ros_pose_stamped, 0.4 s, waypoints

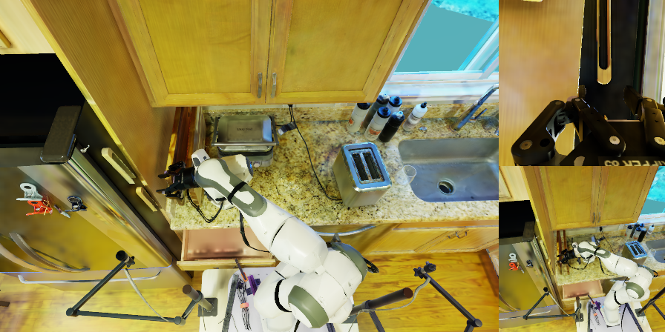R 429 -323 449, 93 -2 -37, 0 100 -6, 50. Camera 126 175 1414, -1 -51 -86, -100 3 0
pose: {position: {x: 0.4288, y: -0.3234, z: 0.4492}, orientation: {x: -0.018, y: 0.827, z: -0.026, w: 0.561}}
gripper: {position: 0.0502}

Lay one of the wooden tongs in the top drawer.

pose: {position: {x: 0.4943, y: -0.3143, z: 0.4191}, orientation: {x: -0.019, y: 0.829, z: -0.024, w: 0.558}}
gripper: {position: 0.0497}
